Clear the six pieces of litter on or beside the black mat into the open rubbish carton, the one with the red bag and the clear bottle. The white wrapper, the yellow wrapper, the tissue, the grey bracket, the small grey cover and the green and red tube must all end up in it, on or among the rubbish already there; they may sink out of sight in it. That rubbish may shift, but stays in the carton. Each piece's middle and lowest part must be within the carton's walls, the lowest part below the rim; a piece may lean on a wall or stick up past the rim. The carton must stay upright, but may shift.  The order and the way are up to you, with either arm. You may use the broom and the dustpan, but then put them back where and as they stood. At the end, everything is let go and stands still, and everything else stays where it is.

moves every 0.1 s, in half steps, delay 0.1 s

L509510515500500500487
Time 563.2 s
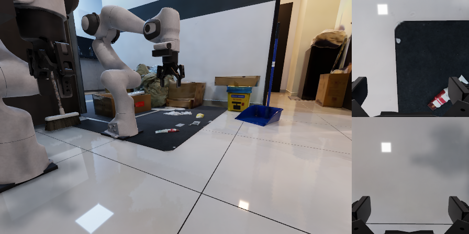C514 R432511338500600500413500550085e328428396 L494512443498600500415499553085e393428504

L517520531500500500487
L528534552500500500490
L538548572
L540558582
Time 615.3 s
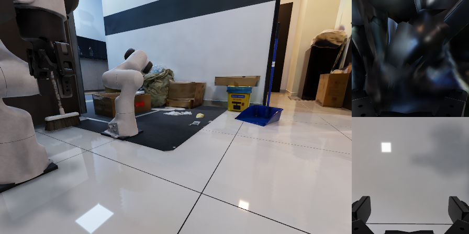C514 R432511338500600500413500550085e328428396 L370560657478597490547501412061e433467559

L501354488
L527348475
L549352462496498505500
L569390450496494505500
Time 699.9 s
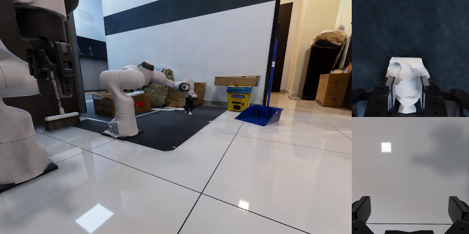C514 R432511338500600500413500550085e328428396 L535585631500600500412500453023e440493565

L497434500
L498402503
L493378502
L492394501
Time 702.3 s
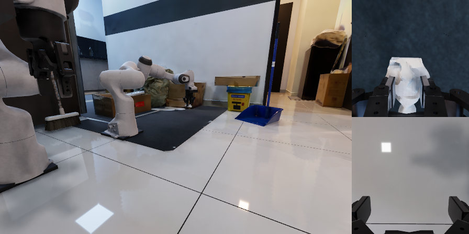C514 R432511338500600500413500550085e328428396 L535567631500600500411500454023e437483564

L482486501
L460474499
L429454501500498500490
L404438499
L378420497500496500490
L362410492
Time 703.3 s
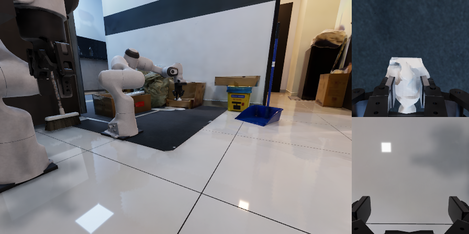C514 R432511338500600500413500550085e328428396 L506549635502600500414501448023e413470560

L372414482
L389424483
L404436484502502504490
L411442487
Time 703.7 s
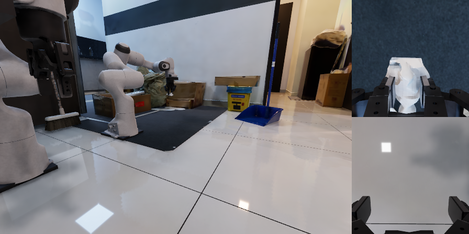C514 R432511338500600500413500550085e328428396 L487537634502600499415501447023e399462553

L410448489
L406450491500502503490
L401456491
L398460492
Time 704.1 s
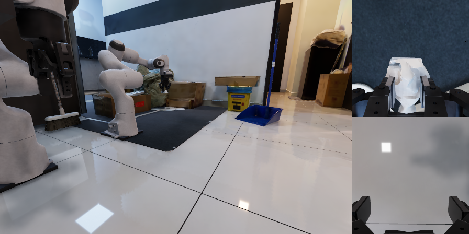C514 R432511338500600500413500550085e328428396 L474532634501600500416501446023e391459547

L396468493499502502490
L396474493499500502490
L399478493
L399478493
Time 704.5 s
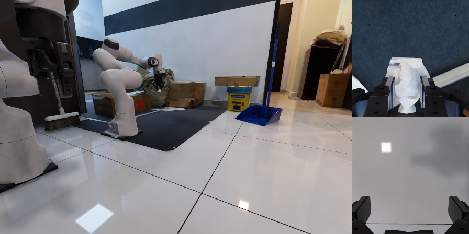C514 R432511338500600500413500550085e328428396 L459530634501600499417500444023e383457542

L401478494502502501490
L401478494
L401478494502500501490
L400478496
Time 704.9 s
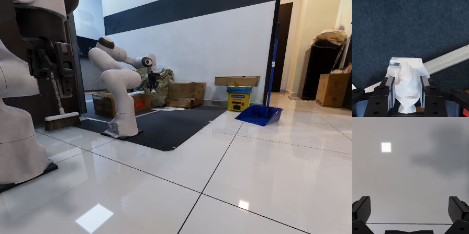C514 R432511338500600500413500550085e328428396 L444530634501600499418500443023e377457536

L401478497
L400478499
L400478499502502501490
L400478499
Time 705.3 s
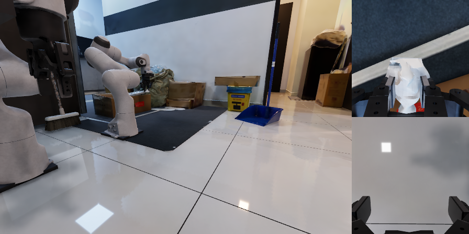C514 R432511338500600500413500550085e328428396 L429530634501600498419500442023e371457530

L400478499503500500490
L402478500
L400478501
L402478503504502501490
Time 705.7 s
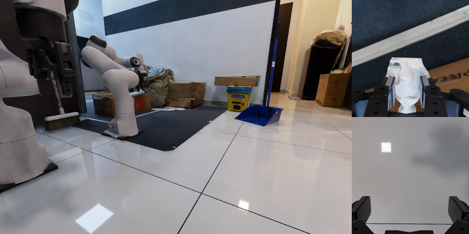C514 R432511338500600500413500550085e328428396 L415530633501600498420500440023e367457525

L401478504
L398478507504502501490
L396478511503502500490
L395478512503500500490
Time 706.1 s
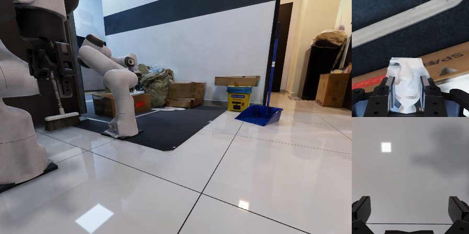C514 R432511338500600500413500550085e328428396 L400530632501600499421500439023e364457519

L393482514
L392484515
L392490515502500501490
L392496515
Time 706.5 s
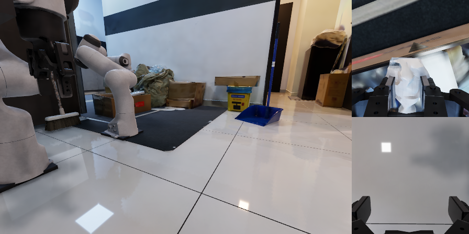C514 R432511338500600500413500550085e328428396 L386529632501600499422500438023e361458516

L398512515
L405526512
L423550511
L439566514
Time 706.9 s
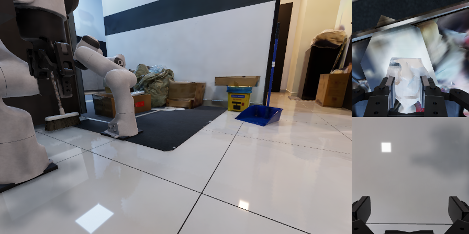C514 R432511338500600500413500550085e328428396 L372532632500600498422499437023e359460515

L462580516
L477584520505504496490
L491562521506504499490
L497556520506504499490
